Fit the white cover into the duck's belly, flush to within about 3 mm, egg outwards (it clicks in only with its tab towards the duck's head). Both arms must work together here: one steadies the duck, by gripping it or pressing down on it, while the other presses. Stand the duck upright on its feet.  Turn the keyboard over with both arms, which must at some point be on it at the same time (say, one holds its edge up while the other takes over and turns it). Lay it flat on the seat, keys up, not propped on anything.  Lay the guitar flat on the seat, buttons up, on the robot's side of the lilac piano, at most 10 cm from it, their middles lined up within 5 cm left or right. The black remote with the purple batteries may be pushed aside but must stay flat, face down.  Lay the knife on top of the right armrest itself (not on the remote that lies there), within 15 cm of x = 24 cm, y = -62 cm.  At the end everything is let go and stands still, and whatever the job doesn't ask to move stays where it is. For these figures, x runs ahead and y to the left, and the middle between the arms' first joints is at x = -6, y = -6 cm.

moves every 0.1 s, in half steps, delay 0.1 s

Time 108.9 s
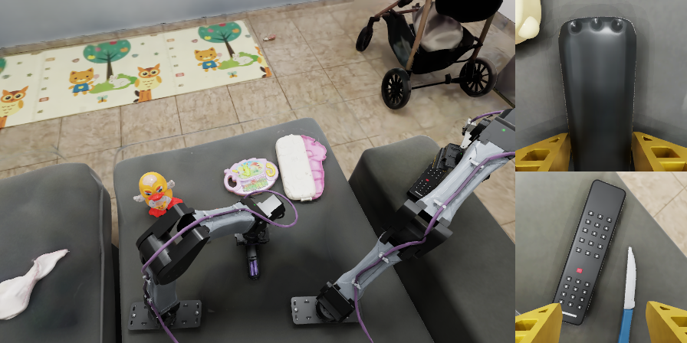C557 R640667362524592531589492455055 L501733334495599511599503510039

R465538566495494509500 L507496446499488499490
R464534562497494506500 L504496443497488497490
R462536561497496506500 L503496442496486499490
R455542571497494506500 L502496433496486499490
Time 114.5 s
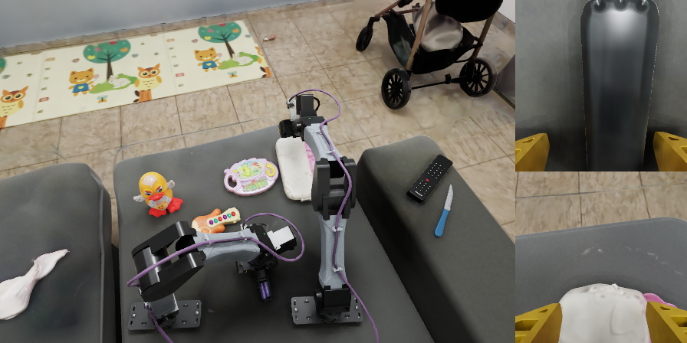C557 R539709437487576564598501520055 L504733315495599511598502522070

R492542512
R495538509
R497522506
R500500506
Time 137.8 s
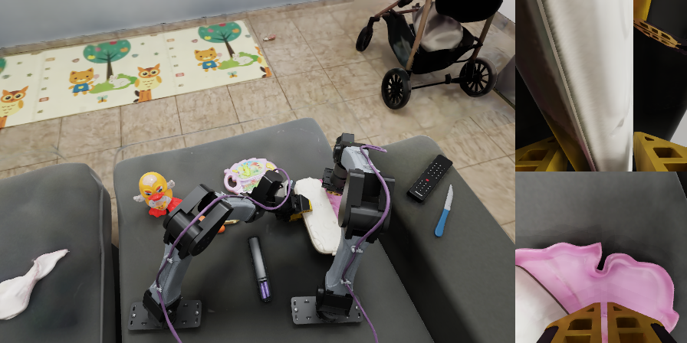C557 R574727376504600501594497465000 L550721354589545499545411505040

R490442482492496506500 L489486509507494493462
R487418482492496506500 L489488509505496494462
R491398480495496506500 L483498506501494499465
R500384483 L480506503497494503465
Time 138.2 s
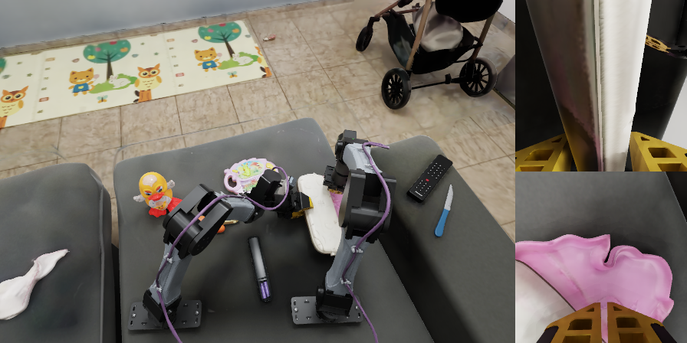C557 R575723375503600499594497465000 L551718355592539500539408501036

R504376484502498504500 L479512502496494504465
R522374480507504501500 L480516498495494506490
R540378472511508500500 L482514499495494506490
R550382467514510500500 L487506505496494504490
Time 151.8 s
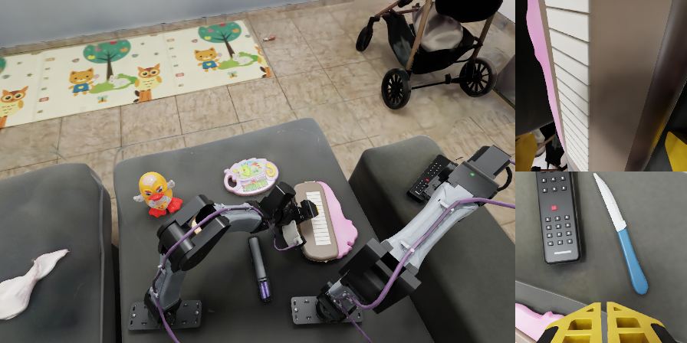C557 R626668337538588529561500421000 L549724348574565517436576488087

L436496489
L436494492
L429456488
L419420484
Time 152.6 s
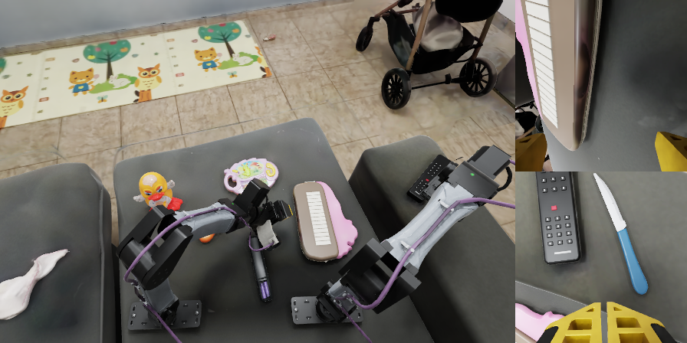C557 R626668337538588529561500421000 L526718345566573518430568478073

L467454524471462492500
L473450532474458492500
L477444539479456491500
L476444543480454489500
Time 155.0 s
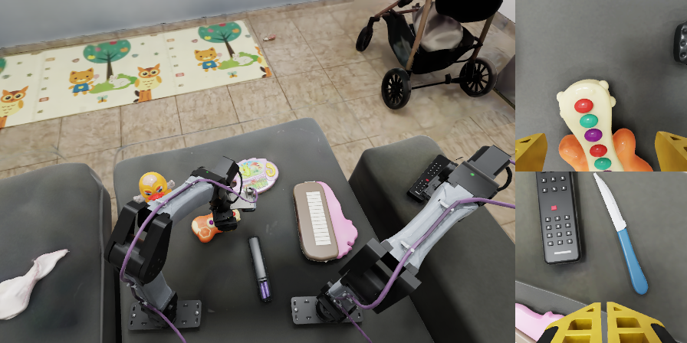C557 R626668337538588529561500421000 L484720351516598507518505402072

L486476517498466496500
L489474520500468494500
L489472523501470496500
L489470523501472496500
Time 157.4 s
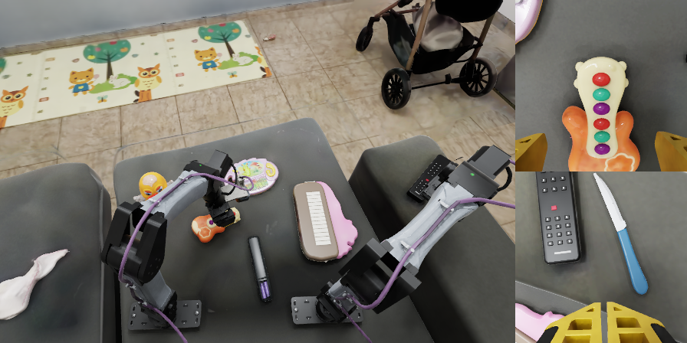C557 R626668337538588529561500421000 L479717353514599507541500409072

L498504496
L498504496
L497504497
L499502499
hold
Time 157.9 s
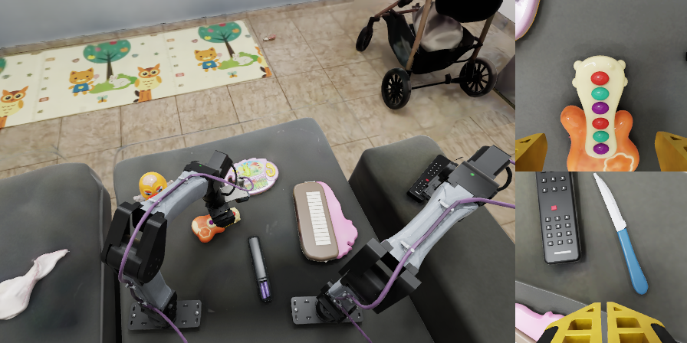C557 R626668337538588529561500421000 L479717353513599506541500409072

hold
L504514504
L509528505
L510540507
L512546508
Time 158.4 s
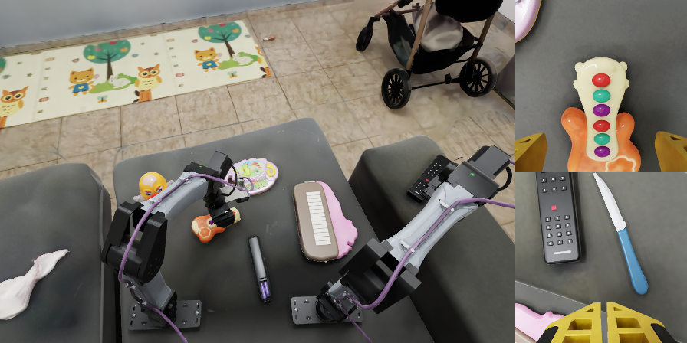C557 R626668337538588529561500421000 L479718353514599507541501409072

L513550507
L511552505494498503500
L509552503494498503500
L510548501494498503500
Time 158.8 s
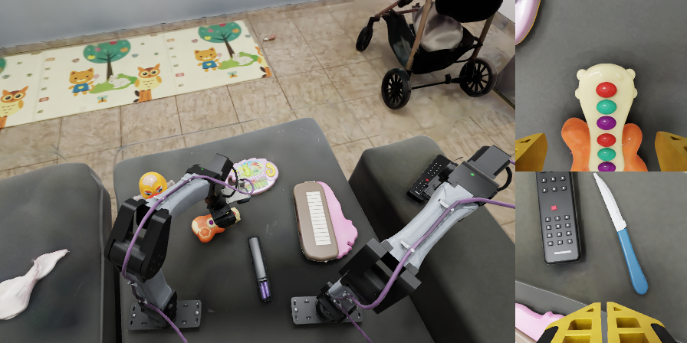C557 R626668337538588529561500421000 L480722354514599508541502409072

L508540500494498503500
L510538498494498503500
L508540497494498503500
L510542495494498503500
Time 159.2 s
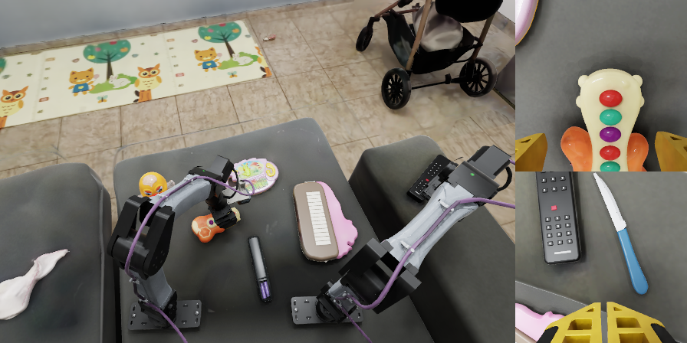C557 R626668337538588529561500421000 L480725355515599509542502409072

L508544494493498504500
L510542495493498504500
L510540495493500504500
L508536494493500504500
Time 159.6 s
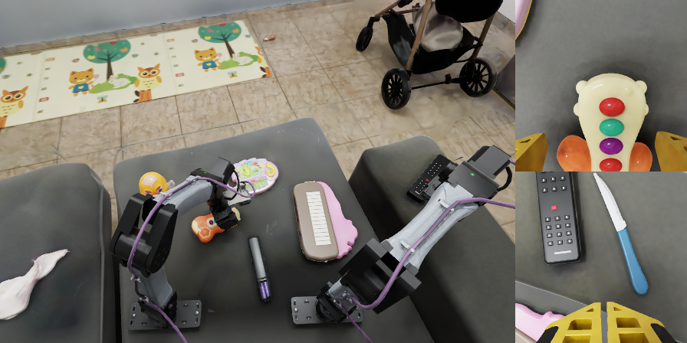C557 R626668337538588529561500421000 L481728356515599509542502409072

L505530491493500504500
L505528491493500504500
L505526491493500504500
L504526490493498504500
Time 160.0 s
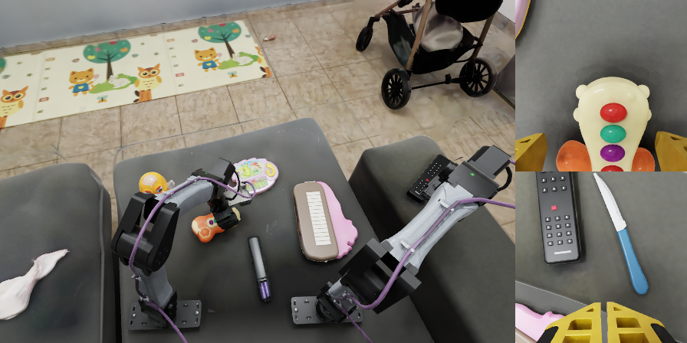C557 R626668337538588529561500421000 L481728356515599509542502409072

L504526490493500504500
L503522491494500503500
L500514494
L499504499
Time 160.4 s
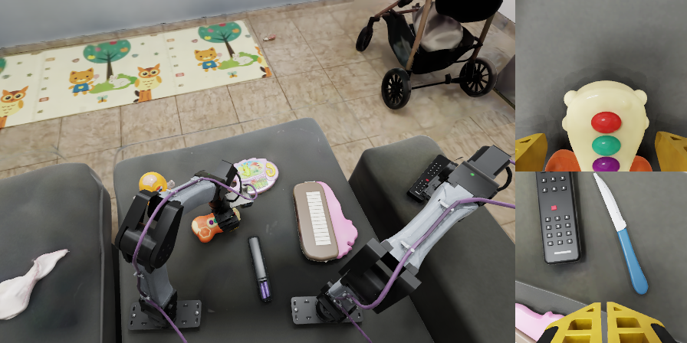C557 R626668337538588529561500421000 L482731355514599506542500409072

L499500501
hold
L499500501500500503460
L499500501501500501460
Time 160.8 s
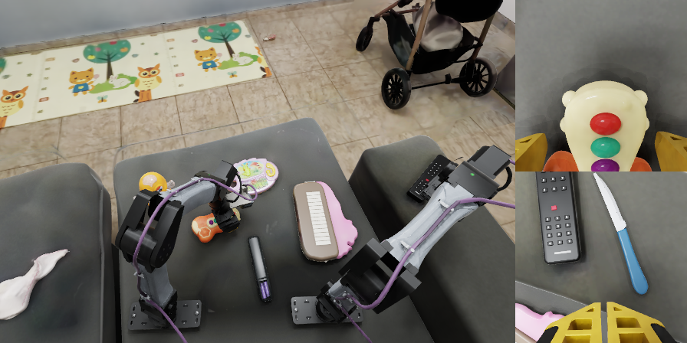C557 R626668337538588529561500421000 L482732355514599506542500409063

L499500501501500501460
L499500501500500500460
L499500501500500500460
L499500501501500501460
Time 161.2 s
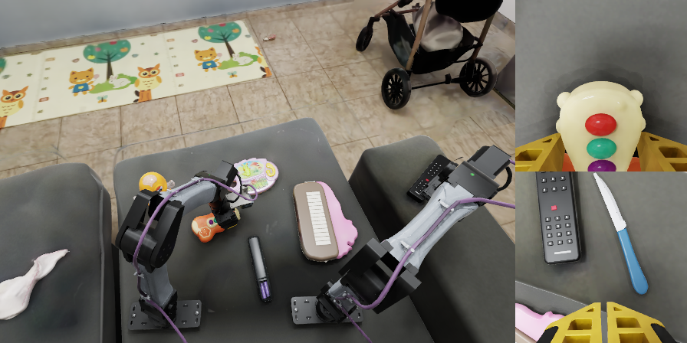C557 R626668337538588529561500421000 L482732354513599506542500409047

hold
hold
hold
hold
L506462503
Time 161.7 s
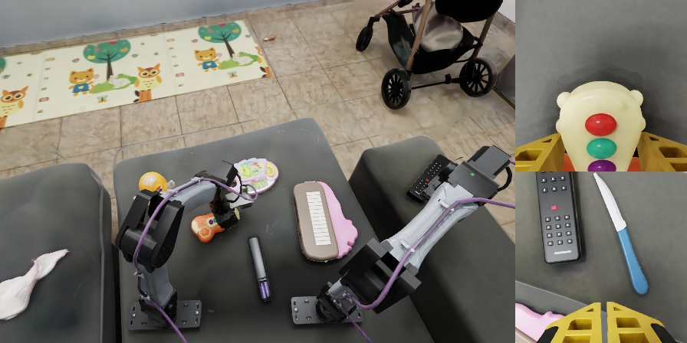C557 R626668337538588529561500421000 L482732355513599506542500409047

L510424504500502500490
L537410513501512499490
L558406517500518497490
L560424510500522497490
L564454497494526500490
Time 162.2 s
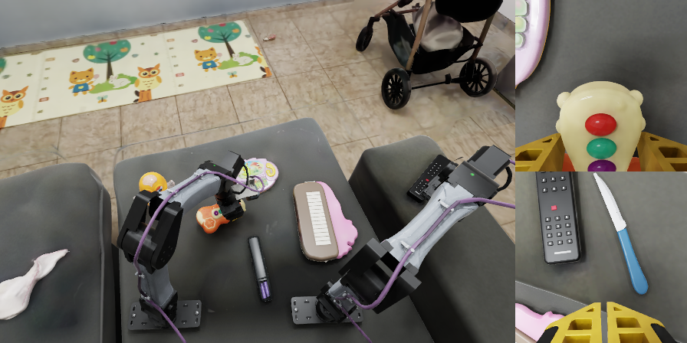C557 R626668337538588529561500421000 L489721359515598510538504408047

L566480491489528503490
L565490490489528503490
L570494489492530500490
L575496488494532500490
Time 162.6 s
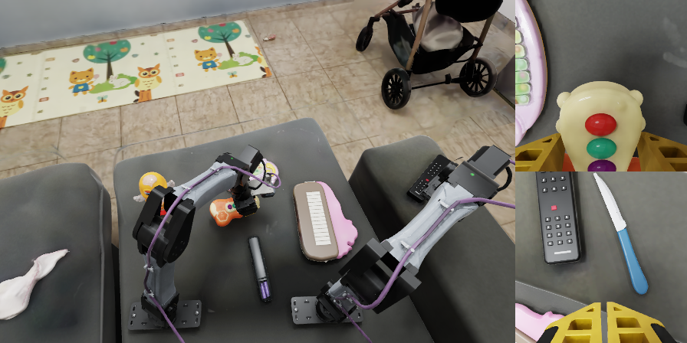C557 R626668337538588529561500421000 L500719361515599507526503404047

L570500489493530499490
L555516489493524499490
L534528488493518499490
L521530489494514497490
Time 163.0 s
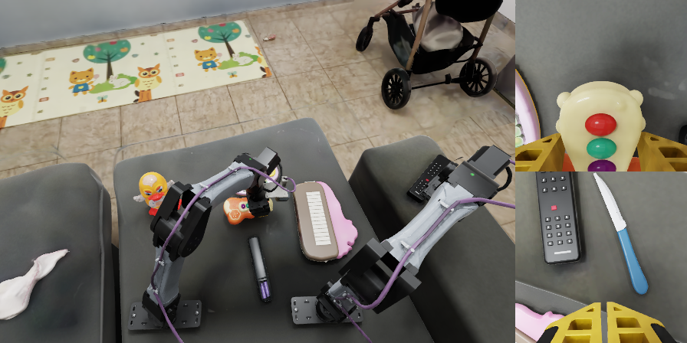C557 R626668337538588529561500421000 L510722360514599504515502401047

L522528494497512494490
L522524494498512493490
L518522492497510494490
L513522493497508494490
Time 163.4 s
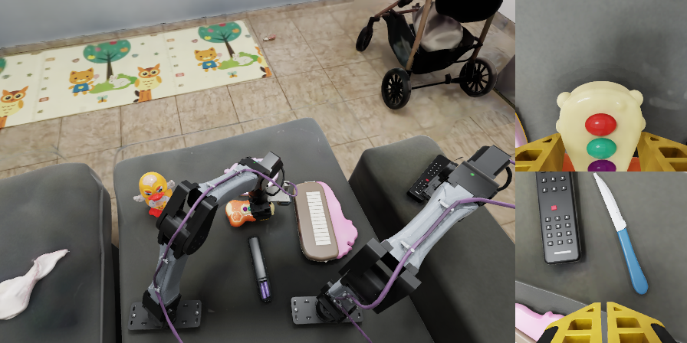C557 R626668337538588529561500421000 L512727359513599503512501401047

L511520494497506494490
L510518493497506494490
L508518494497506494490
L510520493496506496490
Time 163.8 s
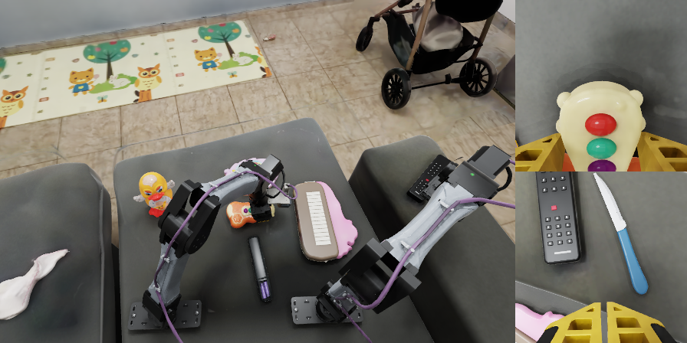C557 R626668337538588529561500421000 L512730359513599503511502401047

L510516493496506496490
L510510493496506496490
L508504491496506496490
L508502491496506496490
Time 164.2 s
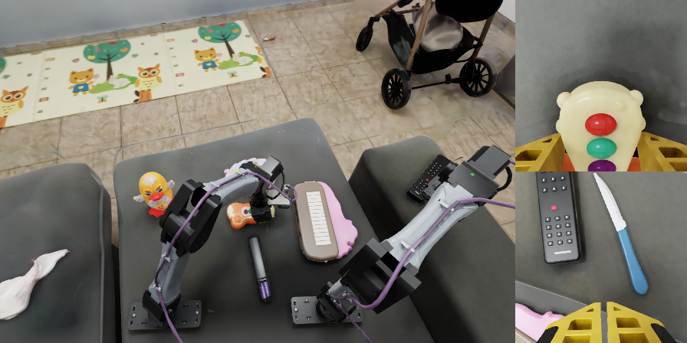C557 R626668337538588529561500421000 L512732359513599503511502401047

L508502491496506496490
L508502491496506496490
L507502493496506496490
L507502493496506496490
L505502494
L504502496
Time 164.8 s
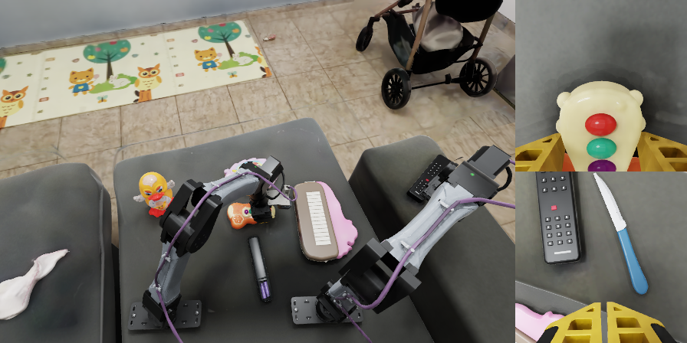C557 R626668337538588529561500421000 L513732359514599502509501400047

L503502497
L503502497
hold
hold
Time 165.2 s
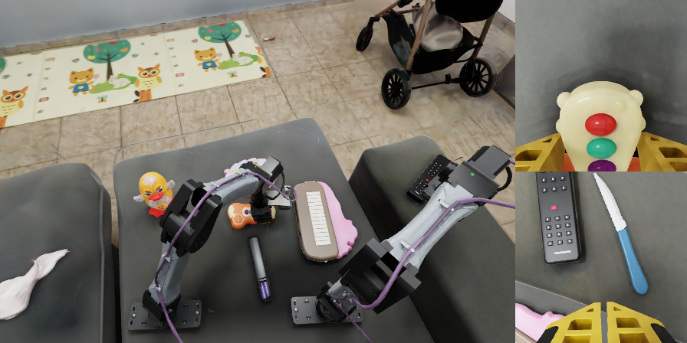C557 R626668337538588529561500421000 L513732359515599501507500400047

L501502499499498499520
L501502499500498500520
L500502500500498500518
L496496504
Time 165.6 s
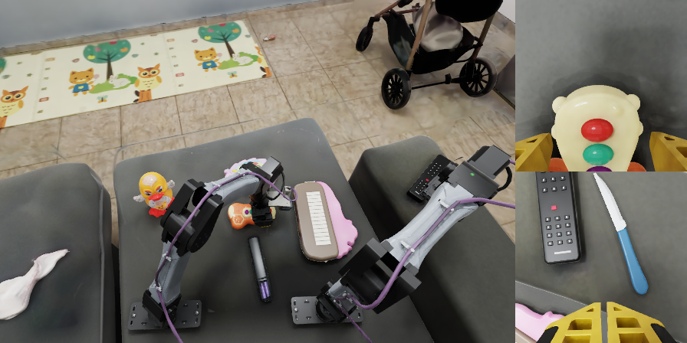C557 R626668337538588529561500421000 L514733358516599499507498400065

L495494506
L495494506
L495494506
L495494506
L495448506
L496404504
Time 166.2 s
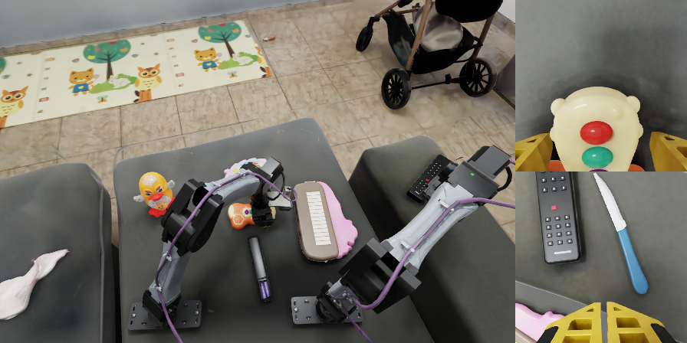C557 R626668337538588529561500421000 L514733358516599499507498400065

L491362497
L486330489
L481362482
L466370466
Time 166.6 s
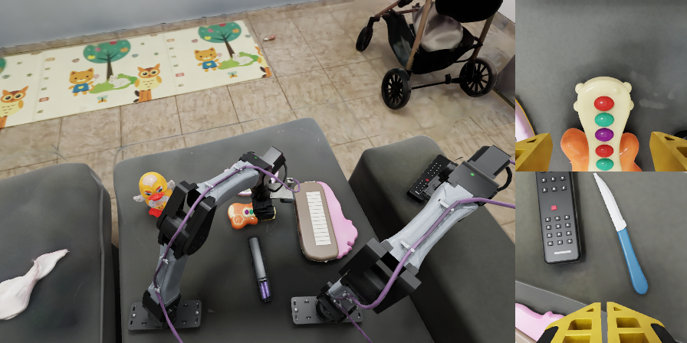C557 R626668337538588529561500421000 L515718359517598502508501400065

L453378450496500504500
L458404457495500506500
L471424473
L481450485
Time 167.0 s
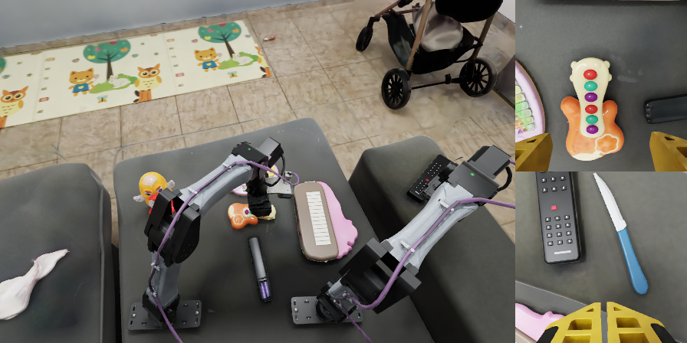C557 R626668337538588529561500421000 L511705355516599501508500400065

L483468489
L487470493
L489470495
L491472497
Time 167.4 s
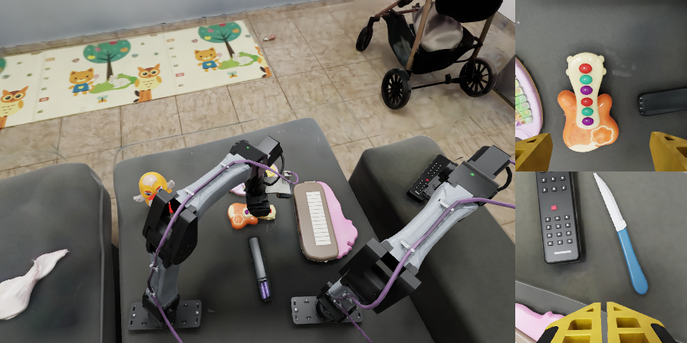C557 R626668337538588529561500421000 L510703353515599499508498400065

L496476499
L497482500
L499492501
hold
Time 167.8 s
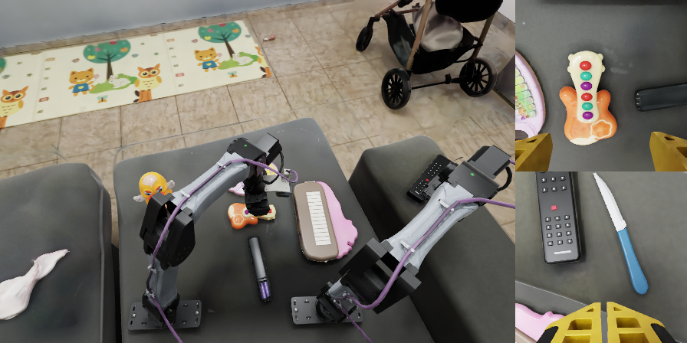C557 R626668337538588529561500421000 L509699353516599501508499400065

L501504501
L501504501
L501504501
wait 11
R500500500500500500540
R500500500500500500540
R500500500500500500540
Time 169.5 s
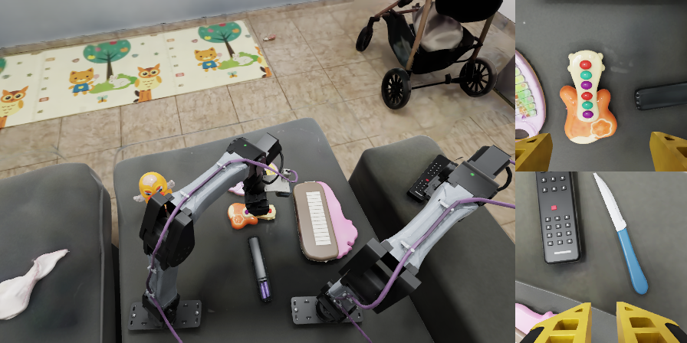C557 R626668337538588529561500421026 L509699353516599501508500400065

R500500500500500500540
R500500500500500500540
R500500500500500500528
R500500500500500500512
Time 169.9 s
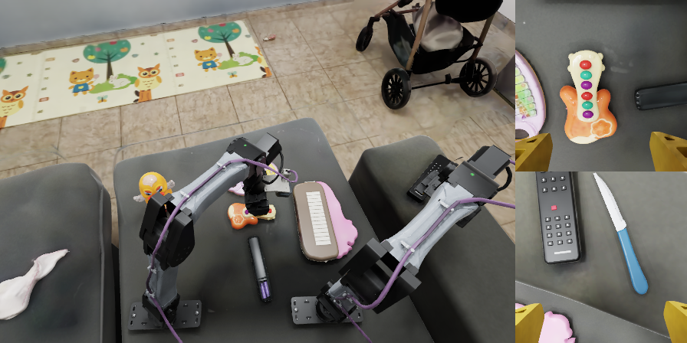C557 R626668337538588529561500420084 L509699353516599501508500400065

hold
hold
hold
hold
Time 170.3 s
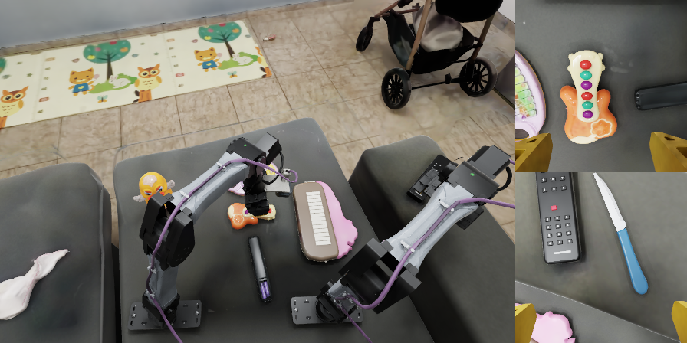C557 R626668337538588529561500420092 L509699353516599501508500400065

hold
hold
hold
hold
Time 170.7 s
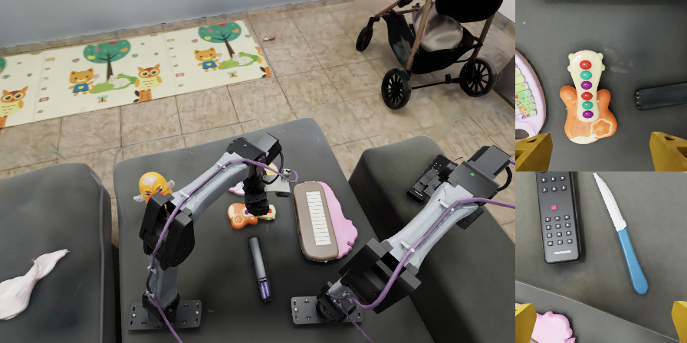C557 R626668337538588529561500420092 L509699353516599501508500400065

hold
hold
hold
hold
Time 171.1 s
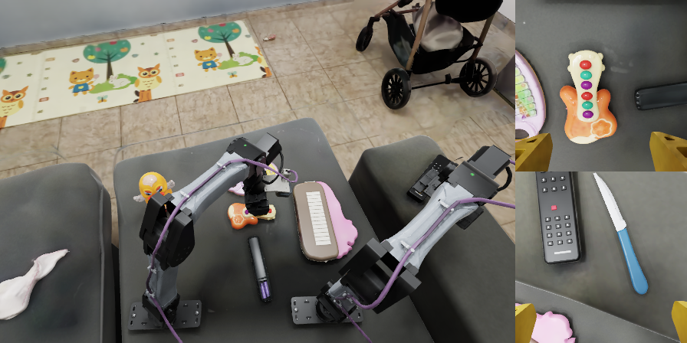C557 R626668337538588529561500420092 L509699353516599501508500400065

hold
hold
hold
hold
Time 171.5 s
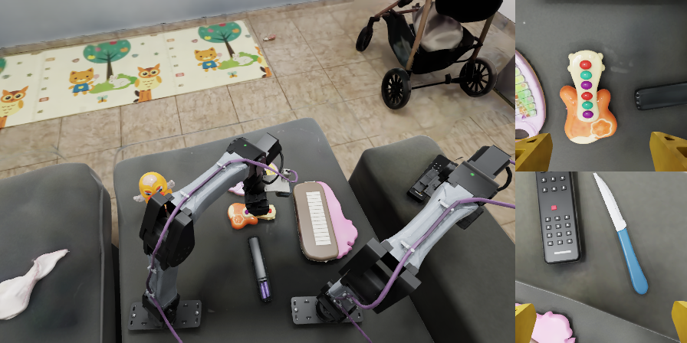C557 R626668337538588529561500420092 L509699353516599501508500400065

done
